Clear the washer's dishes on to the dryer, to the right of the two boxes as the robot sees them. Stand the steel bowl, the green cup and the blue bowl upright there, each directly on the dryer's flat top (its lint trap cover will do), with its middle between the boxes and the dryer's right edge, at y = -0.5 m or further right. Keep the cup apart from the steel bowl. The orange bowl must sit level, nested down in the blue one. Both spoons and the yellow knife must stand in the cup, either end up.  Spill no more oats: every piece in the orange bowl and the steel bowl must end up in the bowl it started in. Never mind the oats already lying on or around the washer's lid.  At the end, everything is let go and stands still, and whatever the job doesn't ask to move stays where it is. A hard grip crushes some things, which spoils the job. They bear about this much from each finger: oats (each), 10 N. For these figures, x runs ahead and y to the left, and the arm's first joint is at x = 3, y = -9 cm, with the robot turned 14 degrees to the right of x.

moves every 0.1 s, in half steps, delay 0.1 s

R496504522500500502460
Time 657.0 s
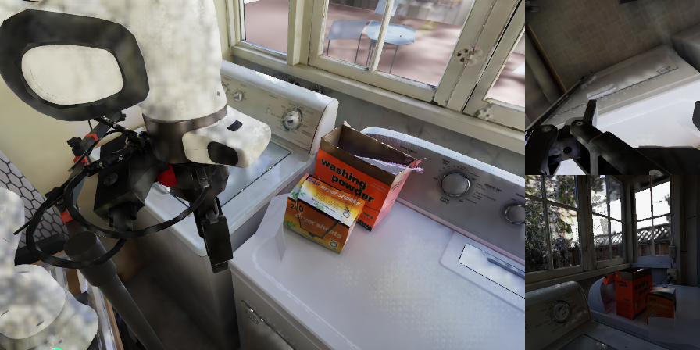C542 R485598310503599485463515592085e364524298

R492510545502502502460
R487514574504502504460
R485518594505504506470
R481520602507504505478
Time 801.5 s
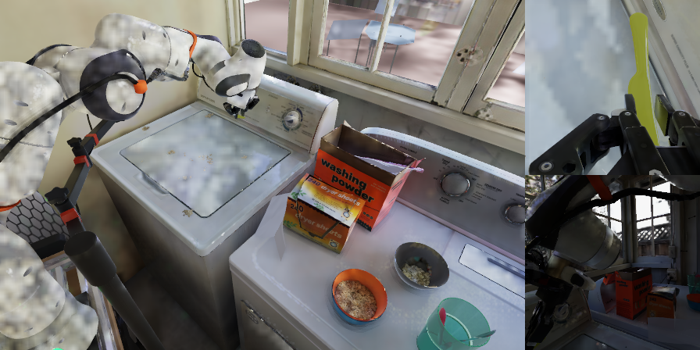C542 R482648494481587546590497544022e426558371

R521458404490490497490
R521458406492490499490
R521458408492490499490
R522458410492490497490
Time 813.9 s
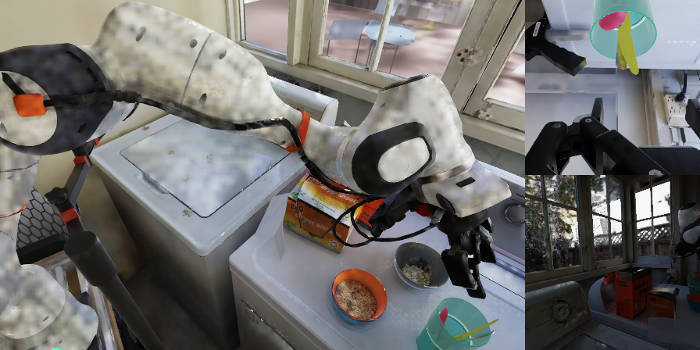C542 R594615307547578459566500575079e446544331

R478502496
R480502498
R482498500
R484496501
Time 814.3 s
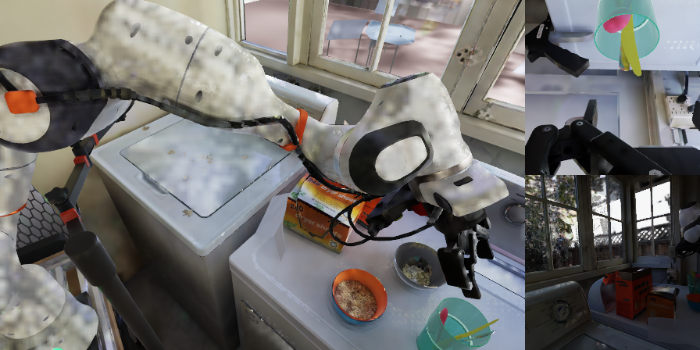C542 R593615306546578458566501575084e445543331

R488496501
R492496501
R496498498
hold
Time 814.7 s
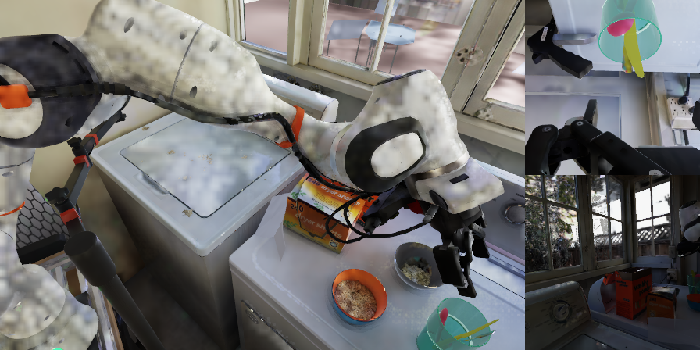C542 R591614307545579458567501575084e444542332

hold
hold
hold
R504500502
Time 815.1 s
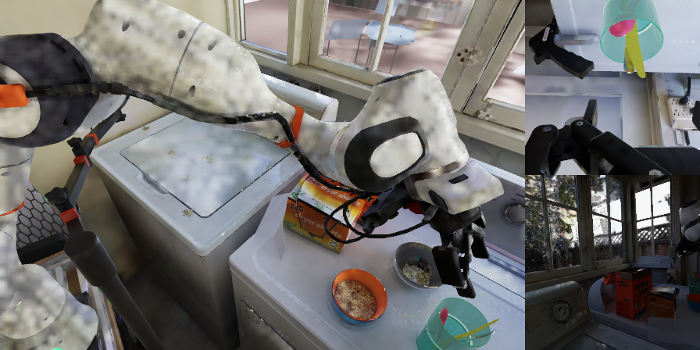C542 R590614306545579458567501574084e444542331

R504500502
R504500502
R504500502
R504500500
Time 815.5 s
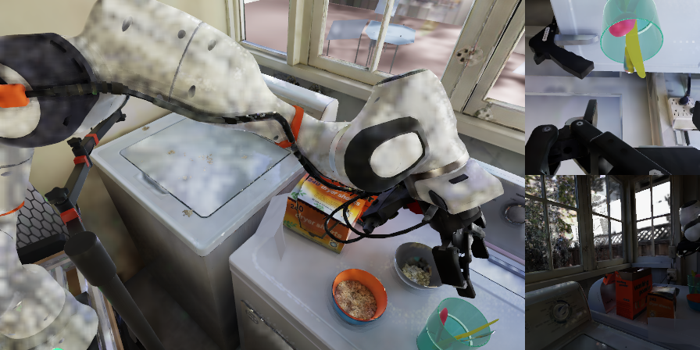C542 R590614306545579458567501574084e444542331

R504500500
R504500500
R504500500
R504500500
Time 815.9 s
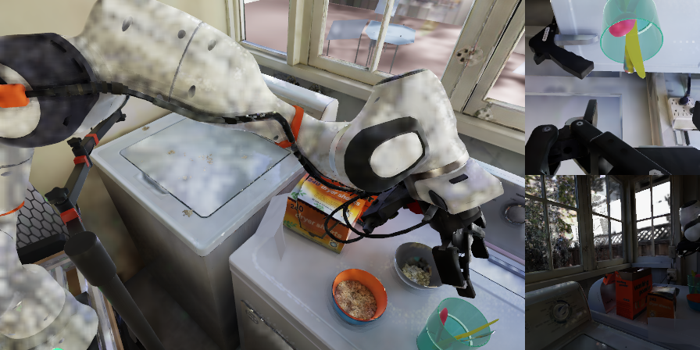C542 R590614306545579458567501574084e444542331

R504500500
R504500500
R504500500
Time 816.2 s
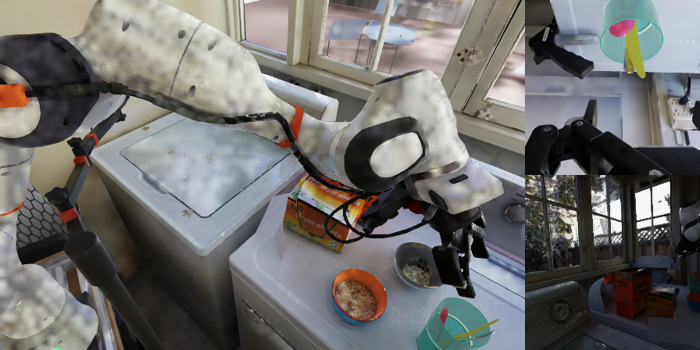C542 R590614306545579458567501574084e444542331

R504500500
R504500500
R504500500
done
